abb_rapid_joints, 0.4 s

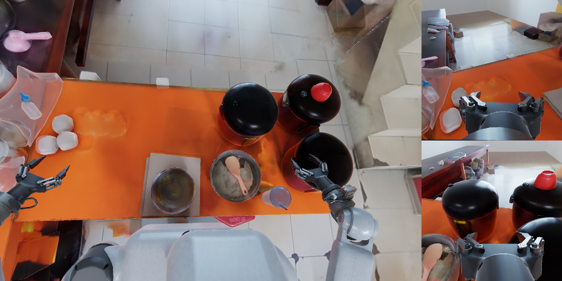R joints 43 -51 -63 125 64 -40 -38, 329 -476 268, 80 20 -56, 23 -97 -1, 89. L joints 134 -49 -114 -123 -53 34 48, 299 454 258, 77 -30 -56, -37 -93 -3, 89. Camera 154 25 1076, 28 -14 -95, -1 -99 15
T_ROB_R: MoveAbsJ [42.6,-51.4,-62.9,124.7,64.4,-40.0,-37.5], vmax, fine, tool0;
T_ROB_R: g_MoveTo 89.4;
T_ROB_L: MoveAbsJ [134.1,-49.1,-113.6,-123.0,-52.6,33.5,48.3], vmax, fine, tool0;
T_ROB_L: g_MoveTo 89.4;

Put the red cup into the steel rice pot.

T_ROB_R: MoveAbsJ [35.4,-36.1,-56.6,120.6,82.6,-40.1,-11.8], vmax, fine, tool0;
